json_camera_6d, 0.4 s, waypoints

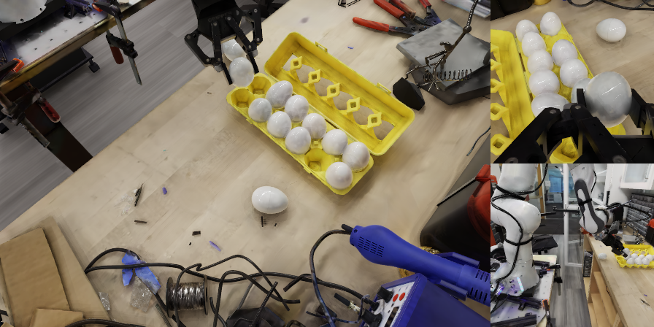R -7 -158 585, 39 91 17, -91 40 -9, 46. Camera 554, 1 -45 -89
{"arm": {"position": [-0.007, -0.158, 0.585], "rotation": [0.147, 0.122, -0.982, -0.911, 0.404, -0.086], "gripper": 0.046}}

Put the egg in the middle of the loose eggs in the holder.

{"arm": {"position": [-0.006, -0.157, 0.596], "rotation": [0.237, -0.028, -0.971, -0.872, 0.434, -0.225], "gripper": 0.006}}
